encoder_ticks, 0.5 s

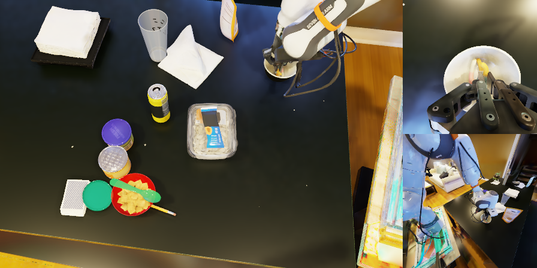R joints -15 29 -5 -131 8 160 35, 484 -189 50, 0 0 -100, 89 46 0, 11. Camera 463 601 1011, 16 -43 -89, -93 -36 1
1875,2380,1989,556,2142,3870,2450,11

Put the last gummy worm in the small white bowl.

1921,2302,1954,544,2120,3801,2477,62
